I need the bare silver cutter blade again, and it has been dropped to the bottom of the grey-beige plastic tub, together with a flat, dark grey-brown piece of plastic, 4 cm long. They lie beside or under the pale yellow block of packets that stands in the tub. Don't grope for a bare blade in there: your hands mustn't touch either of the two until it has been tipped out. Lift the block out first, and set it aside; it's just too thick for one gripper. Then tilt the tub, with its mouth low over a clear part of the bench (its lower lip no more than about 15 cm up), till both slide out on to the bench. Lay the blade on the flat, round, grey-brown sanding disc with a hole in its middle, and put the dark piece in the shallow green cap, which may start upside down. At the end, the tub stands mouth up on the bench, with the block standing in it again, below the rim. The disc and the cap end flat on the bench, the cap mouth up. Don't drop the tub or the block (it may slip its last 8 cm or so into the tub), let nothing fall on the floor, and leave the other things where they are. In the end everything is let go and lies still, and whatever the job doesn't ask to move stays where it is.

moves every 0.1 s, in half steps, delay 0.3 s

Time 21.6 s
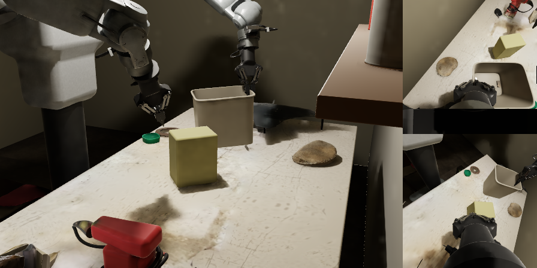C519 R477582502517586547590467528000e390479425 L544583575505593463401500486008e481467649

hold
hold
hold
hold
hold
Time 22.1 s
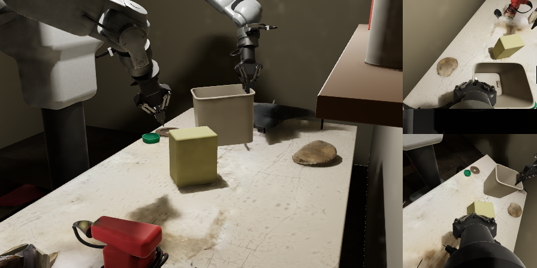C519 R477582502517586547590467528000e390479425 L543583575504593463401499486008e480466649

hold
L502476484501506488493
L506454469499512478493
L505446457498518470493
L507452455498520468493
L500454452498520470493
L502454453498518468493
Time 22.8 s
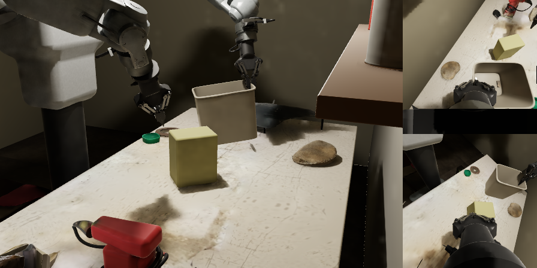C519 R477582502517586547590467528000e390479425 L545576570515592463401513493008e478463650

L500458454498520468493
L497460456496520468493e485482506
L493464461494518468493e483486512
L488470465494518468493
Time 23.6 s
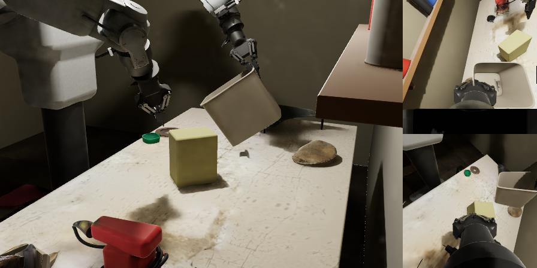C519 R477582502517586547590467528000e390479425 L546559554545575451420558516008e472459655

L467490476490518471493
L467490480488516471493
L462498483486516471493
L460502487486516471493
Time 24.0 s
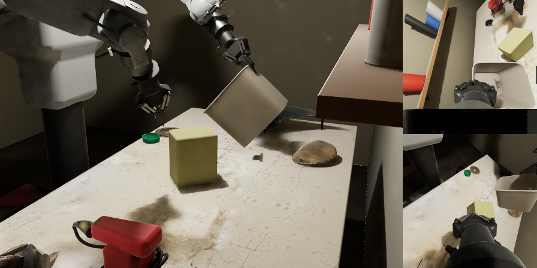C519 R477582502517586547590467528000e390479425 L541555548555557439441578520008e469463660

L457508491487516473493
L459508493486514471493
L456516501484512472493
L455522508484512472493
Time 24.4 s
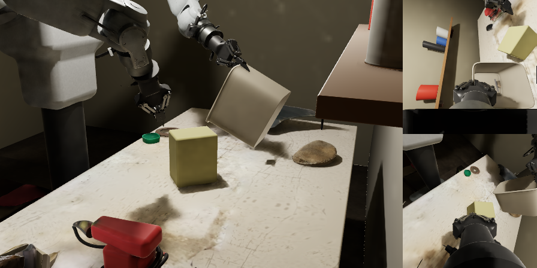C519 R477582502517586547590467528000e390479425 L535553545558540429461590518008e469469664

L454530516485510474493
L454532522482508472493
L453536528480506472493
L451536530481506474493
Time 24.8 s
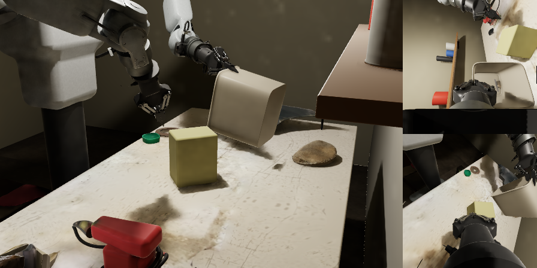C519 R477582502517586547590467528000e390479425 L526555546557517420484598510008e472479666

L455530530483506474493
L463524527485502478493
L468520520488502483493
L481510508495502491493e491536511
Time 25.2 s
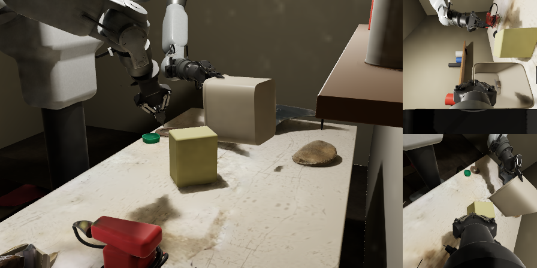C519 R477582502517586547590467528000e390479425 L517561552554493416506600495008e476491665

L485506510495502491493e482532520
L486498514491500489493
L484504514493500491493
L485502510495500493493
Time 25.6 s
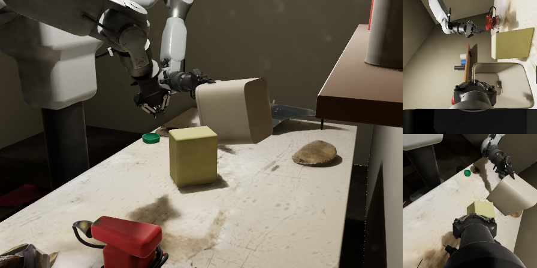C519 R477582502517586547590467528000e390479425 L512563554552483416515598489008e478500664

L489500505495500495493e487522512
L489500505495502495493e484522514
L491500509495500495493
L489500507495500495493
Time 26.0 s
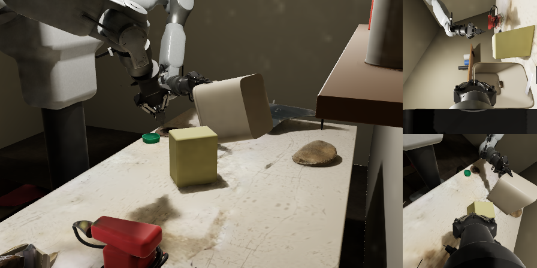C519 R477582502517586547590467528000e390479425 L509564556551477417520597485008e477505665

L491500505495500495493
L495500505
Le493504507
hold
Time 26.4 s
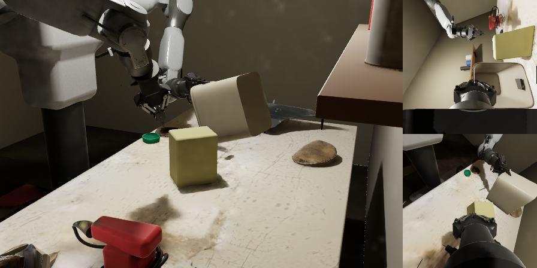C519 R477582502517586547590467528000e390479425 L507564558550473418524596483008e475508666

hold
hold
hold
L520494483510500513493
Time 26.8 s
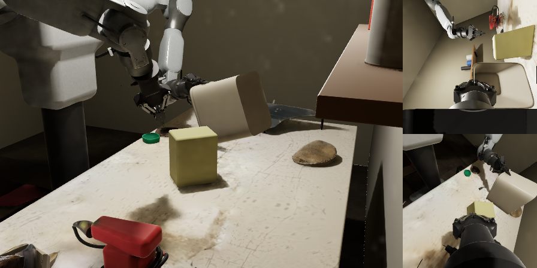C519 R477582502517586547590467528000e390479425 L507565558550472418524595483008e475508667

L543490469517500524493
L551468459515498526493
L551468457518496528493
L529474474508498515493
L529470474508496515493
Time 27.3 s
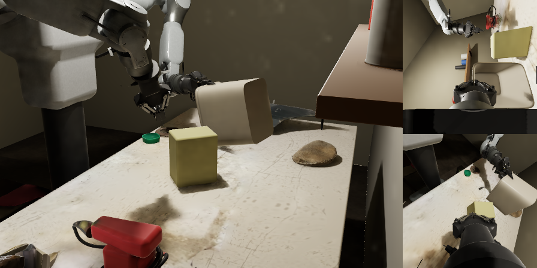C519 R477582502517586547590467528000e390479425 L515565553554490416509599494008e472503670

L544480468515492526493
L531464470508496515493
L530466468508496515493
L544476466513492527493
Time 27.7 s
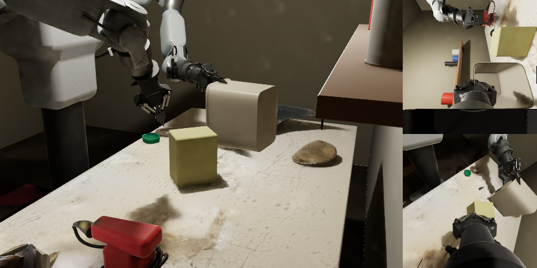C519 R477582502517586547590467528000e390479425 L524562548558509419492600505008e469496672

L530464468508496513493
L533470472508494513493
L545490474513488527493
L556472467511486527493
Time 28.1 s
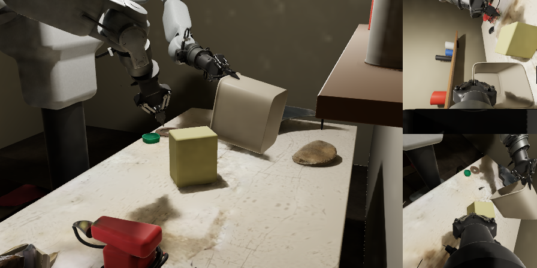C519 R477582502517586547590467528000e390479425 L531556542559521422480597511008e470490670

L557478473511484527493
L556486477509484527493
L556490479509482527493
L557496485509482527493
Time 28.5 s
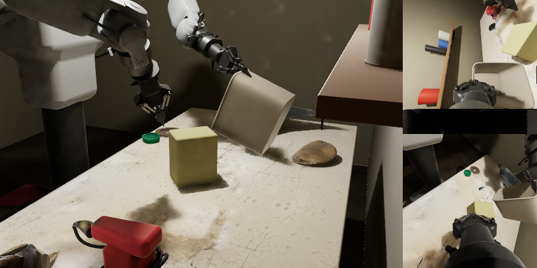C519 R477582502517586547590467528000e390479425 L540556537560543432456588517008e476484664

L557496485507482527493
L557502491507478527493e528456434
L553504489507478527493e526454430
L550510496507480527493
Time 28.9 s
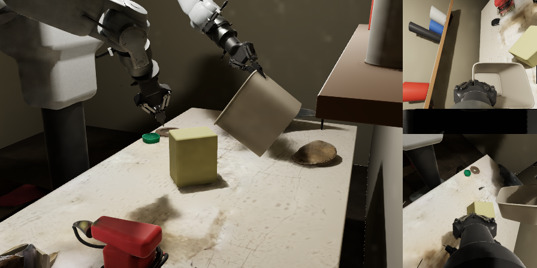C519 R477582502517586547590467528000e390479425 L550557534556560443435575515008e482477653

L548512498505478528493
L542518499504478530493
L536522498502480530493e516476436
L535526504500478530493e514476436
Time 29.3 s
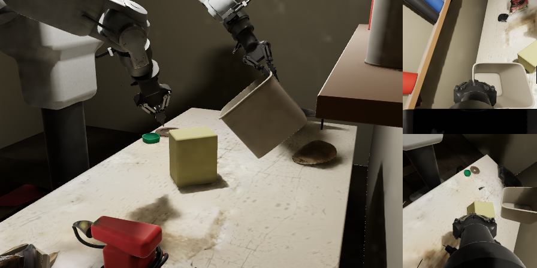C519 R477582502517586547590467528000e390479425 L559560532549575455419558507008e487470640

L533526508501478528493
L528532511499476528493
L519540510498476531493
L515540508496478531493e512504450
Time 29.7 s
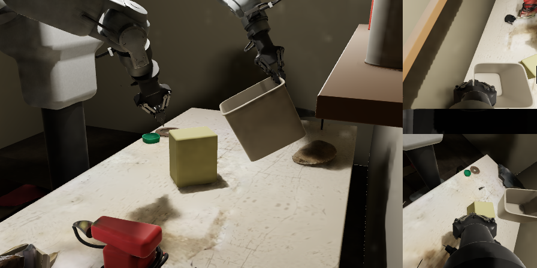C519 R477582502517586547590467528000e390479425 L565565532537585462408538494008e491469628

L515540508495478529493e512502446
L518546516497478527493
L516556516497476529493
L509568511499484522493e515534454
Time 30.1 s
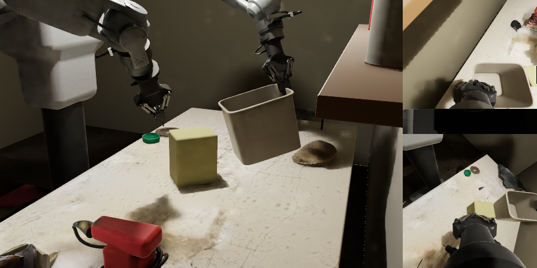C519 R477582502517586547590467528000e390479425 L567575534521591464404513477008e494473618

L509570505497490512493e511530456
L507552507501494506493
L503534508
L500522498
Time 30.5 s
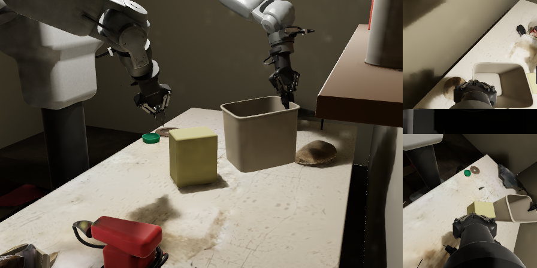C519 R477582502517586547590467528000e390479425 L569587535512592464406500467008e497478611

L498520496e500500480
L498520498e499496476
L498516504
L497512506
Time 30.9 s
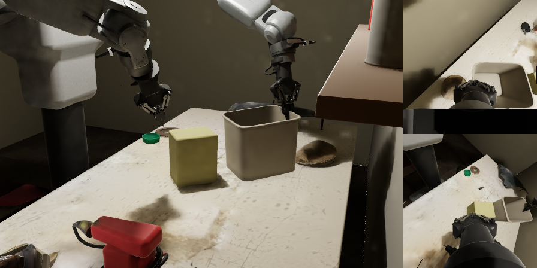C519 R477582502517586547590467528000e390479425 L569592535512592463406498465009e497481608

L497510506502502500522
L497510506502502500522
L494508503502500502518
L496504500500500502505
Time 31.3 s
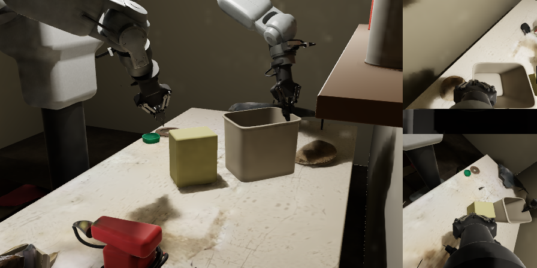C519 R477582502517586547590467528000e390479425 L570593535512592464406499466012e497480606

hold
hold
hold
L495472511
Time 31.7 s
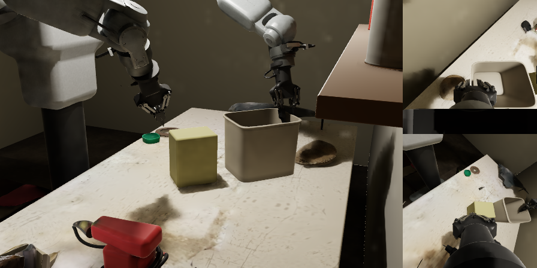C519 R477582502517586547590467528000e390479425 L569594536512593465406499466029e497479607

L492442521
L492412531
L486402536e469416526
L491440521e477442509
L497482508
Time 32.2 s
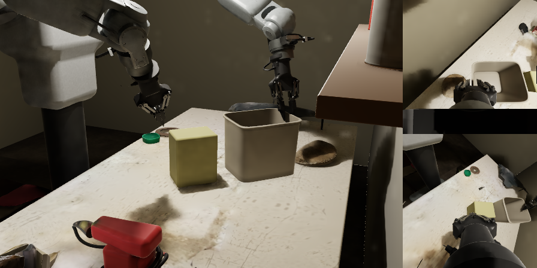C519 R477582502517586547590467528000e390479425 L568584540511593464406498466029e495474609

L492504499
L496502498
hold
hold
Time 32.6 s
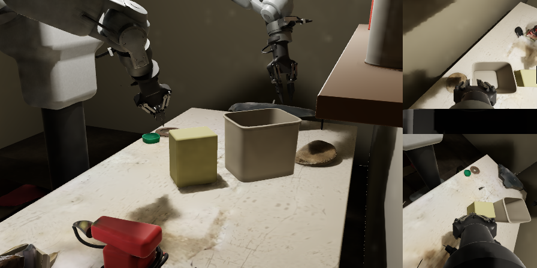C519 R477582502517586547590467528000e390478425 L567576543512593464406499466029e492465612

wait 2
R500502502496500500500 L472490489498508498494
R500504504494500499500 L445482480498516498494
R501502506 L458486485498510500495
R500504504494500499500 L458490483498510500490e485468494
R502504504492500497500 L445490482498516498491e479462496
R501504506494500497500 L437488481498518498494
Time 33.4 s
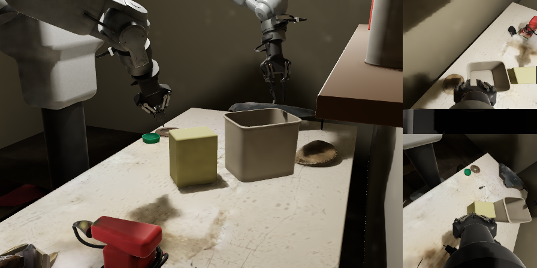C519 R477583502517588545590468529000e391478425 L558574539509592462404498474023e490461614

R502504504494500499500 L435494482498518498492
R502506504492500499500 L433498480498518498493
R500504504492500497500 L433498478496518498500
R501504506494500497500 L435504478496518498500
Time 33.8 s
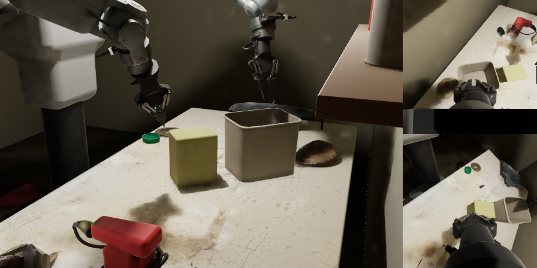C519 R477583503519589541590467530000e392477426 L548573536506591460401499484014e488456614

R500504504494500499500 L435512478496518500500e494488499
R500506504494500499500 L437514477498516500500
R500504504492500497500 L440522483498516498492
R500504504492502499500 L439528481498518498492
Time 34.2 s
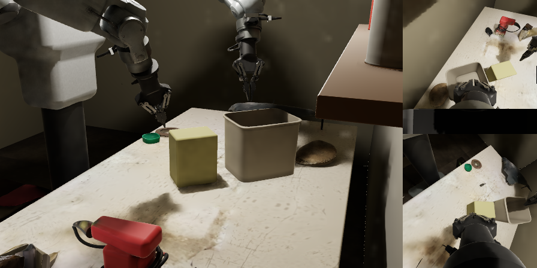C519 R477584504520591537589467531000e394476427 L534574530500590456400499498009e486454616

R500504504494500499500 L445528482498514500500
R502502504 L464518488498508500500
R500502502496500498500 L473516491498508500500
R502502502 L477518491500508498500
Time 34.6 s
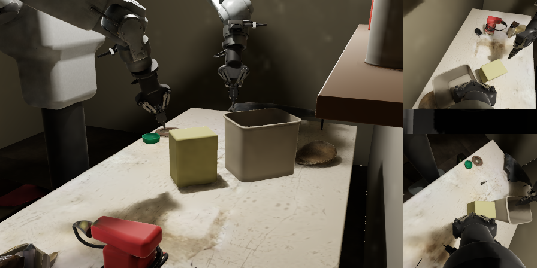C519 R477585504521592533589468532000e395475427 L522579527496589455400500508000e486453614

L477520493500506500500
R502502500498500498500 L479514491498506500500
L485512494
R500502502498500500500 L487510495500504498500
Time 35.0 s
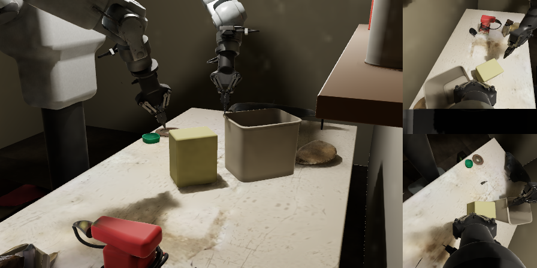C519 R477585505522592531589468532000e396474428 L517582525494589455401500513000e487454613

L489508495
R500500500498502498500 L491506495500504500500
R500500500 L492506497
L494506497
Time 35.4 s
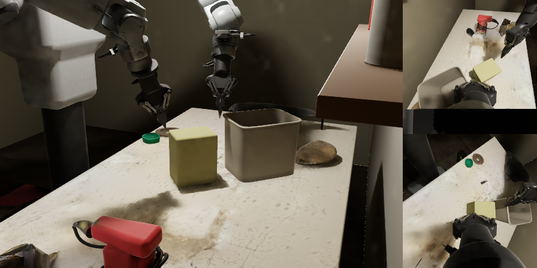C519 R478585505522593531589468533000e397474428 L514584524493589454401501516000e487455613

L494506497500502498500
L494504497
hold
hold
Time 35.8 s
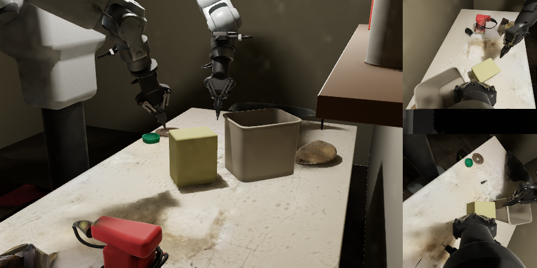C519 R477586505523593530589468532000e397474428 L513585524493589454401501517000e487456612

hold
hold
hold
hold
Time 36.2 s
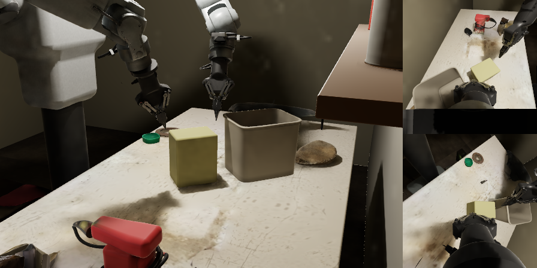C519 R478585505523593530589467532000e398474428 L512585523493589454402501517000e488457611

R503520506 L501518492
R507540511498500500500 L502536484
R503548512 L502540482
R503544512 L502536482
R507536509 L498528482
R509532509 L494524483
R515520508 L490510487
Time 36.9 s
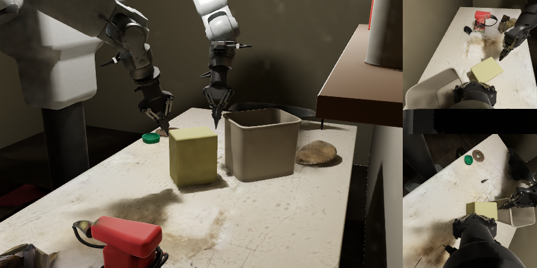C519 R480593507524593529589467532000e403476430 L512593520493589455402501518000e490460608

R517508508 L485502492e503508506
R519500508 L483498494e503506510
R519500506 L481498492
R517498504 L481500494
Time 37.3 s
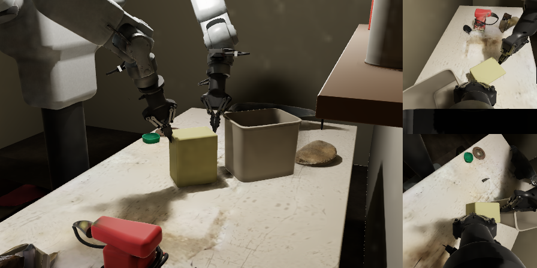C519 R482597509523593529589468533000e408478431 L511596518494589455402502517000e492463605

R516496502 L483500494
R514484502 L483488494
R514474502 L483478494
R516458502 L485464494
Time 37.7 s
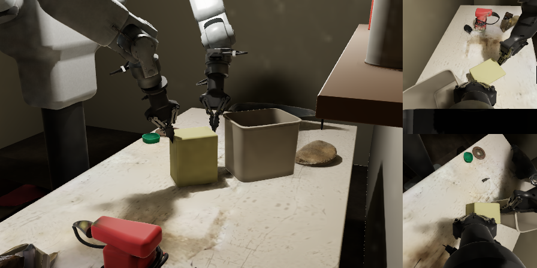C519 R482597510522593528589469533000e409477432 L511596517495589455401503517000e491463606

R516448502 L485456494
R518444502 L487452494
R516444502 L485452494
R517460504 L485470494
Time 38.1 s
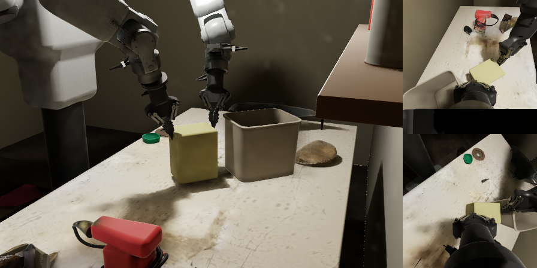C519 R482593510521594528590470533000e408476432 L510591518495589455401503517000e490460608

R517478504 L485488494
R514488502 L483498496499502506500
R514488502 L483498496499502506500
R516488502 L487498494
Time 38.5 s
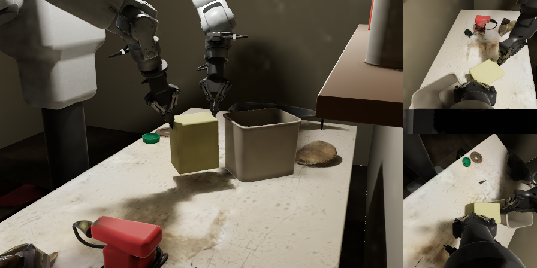C519 R482587510521594528590470533000e406473432 L510585517495589455401503517000e488457609

R516488502 L489498493
R516488502 L489498493
R516488502 L489498493
R516488502 L489498493
